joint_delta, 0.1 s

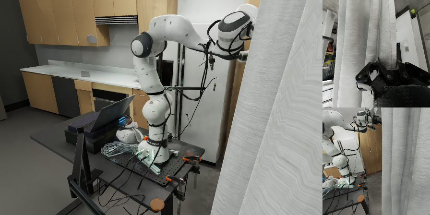R joints 10 -23 -11 -114 -55 132 64, 592 -131 653, 65 -58 -50, 66 75 -1, 46. Camera 557 -842 750, -50 78 -37, 84 54 0

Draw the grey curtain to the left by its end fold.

R499500502499501496507459
